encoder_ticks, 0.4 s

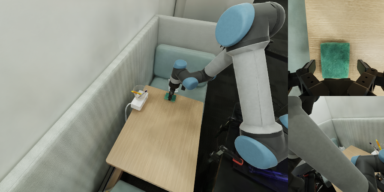R joints -217 -43 113 -159 -90 132, 519 -221 32, 0 0 -100, -19 98 0, 85. Camera 362 502 817, 31 -58 -75, -85 -53 6
-420,1555,3329,238,1026,3552,85

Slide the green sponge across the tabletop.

-420,1503,3336,280,1026,3552,85
